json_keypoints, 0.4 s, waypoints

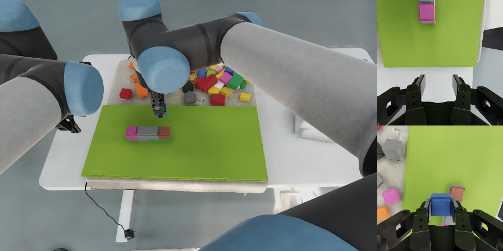R 506 89 110, 0 0 -100, -99 -14 0, 29. L 456 298 125, -1 1 -100, -100 5 1, 44. Camera 86 -6 625, 57 2 -82, 0 -100 -3
{"right": {"points": [505.9, 88.6, 229.7, 530.2, 92.1, 109.7, 481.2, 85.4, 109.8]}, "left": {"points": [456.5, 297.6, 245.2, 424.0, 299.6, 125.4, 487.6, 296.8, 125.0]}}

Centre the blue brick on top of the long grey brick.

{"right": {"points": [472.6, 132.0, 208.1, 482.4, 131.8, 88.1, 462.4, 132.5, 88.2]}, "left": {"points": [452.5, 360.3, 260.7, 420.9, 362.3, 140.6, 484.4, 359.5, 140.7]}}
